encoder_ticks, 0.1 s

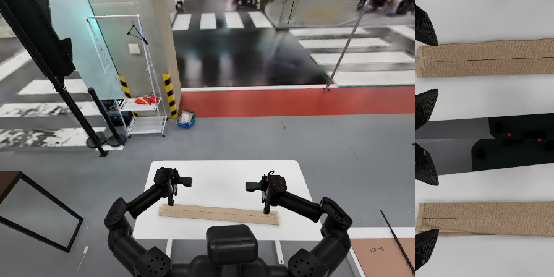R joints -72 -54 80 -115 9 65 91, 398 -250 156, -17 1 -99, 98 -8 -17, 66. L joints -72 56 -77 -101 -12 39 -95, 442 299 153, -17 1 -98, -98 9 17, 66. Camera -81 43 1281, 68 4 -73, 2 -100 -3
1231,1433,2961,736,2146,2788,3088,66,1232,2683,1175,902,1915,2490,964,66

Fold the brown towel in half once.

done
